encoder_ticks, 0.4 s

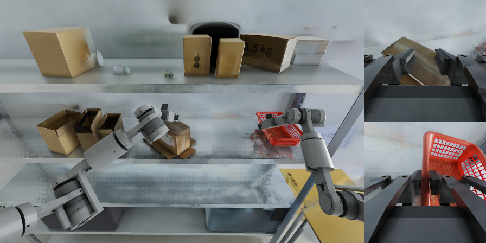R joints 141 -77 -68 -63 -4 67 -12, 912 -463 76, 74 -13 -66, 1 -98 20, 13. L joints 27 102 -57 -65 8 77 -47, 837 67 185, 80 -16 -57, -19 -98 0, 40. Torso joints 323. Base. Camera 100 1 652, 83 0 -55, 0 -100 0
3652,1176,1279,1330,2005,2811,1908,13,2354,3206,1399,1306,2134,2929,1519,40,323,0,0,2048

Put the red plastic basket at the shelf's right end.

3615,1219,1313,1313,2057,2809,1863,0,2354,3206,1399,1306,2134,2929,1519,41,323,0,0,2042
